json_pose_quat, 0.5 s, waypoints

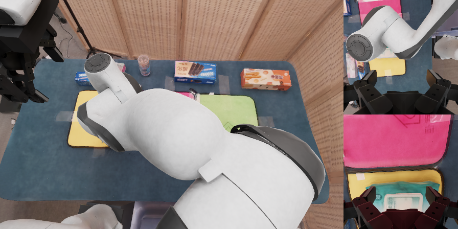R 433 217 112, 0 1 -100, -100 -5 0, 85. L 329 250 520, -1 -1 -100, -100 -1 1, 85. Camera 158 -4 833, 37 3 -93, 12 -99 1
{"right": {"position": [0.433, 0.217, 0.112], "rotation": [0.004, -0.724, 0.689, 0.002], "gripper": 0.085}, "left": {"position": [0.329, 0.250, 0.520], "rotation": [0.008, 0.712, -0.702, 0.000], "gripper": 0.085}}

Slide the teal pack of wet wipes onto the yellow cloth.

{"right": {"position": [0.430, 0.213, 0.125], "rotation": [-0.003, -0.729, 0.685, 0.001]}}
